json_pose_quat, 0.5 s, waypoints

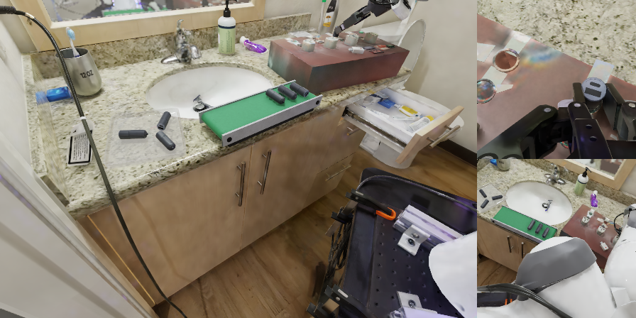R 684 399 120, 15 70 -70, 98 -21 0, 21. Camera -309 314 354, 65 30 -70, 45 -89 4
{"arm": {"position": [0.684, 0.399, 0.120], "rotation": [0.243, -0.717, -0.581, -0.299], "gripper": 0.021}}

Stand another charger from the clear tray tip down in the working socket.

{"arm": {"position": [0.685, 0.401, 0.111], "rotation": [0.241, -0.713, -0.587, -0.298], "gripper": 0.000}}
